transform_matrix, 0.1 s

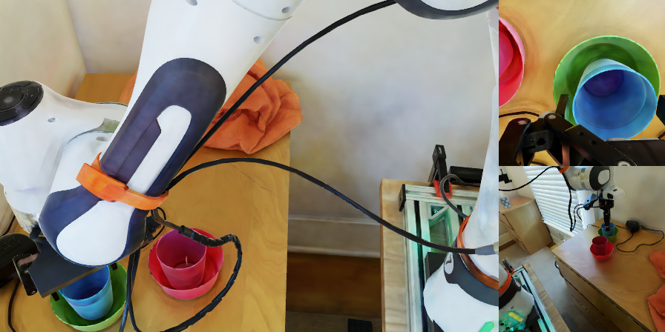R 569 73 79, 0 0 -100, 73 68 0, 87. Camera 267 442 774, 10 -67 -74, -99 -15 0
matrix: -0.682 0.731 -0.002 0.569 0.731 0.682 0.000 0.073 0.001 -0.001 -1.000 0.079; gripper: 0.087

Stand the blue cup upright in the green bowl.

matrix: -0.682 0.731 -0.004 0.569 0.731 0.682 0.000 0.073 0.003 -0.002 -1.000 0.079; gripper: 0.089
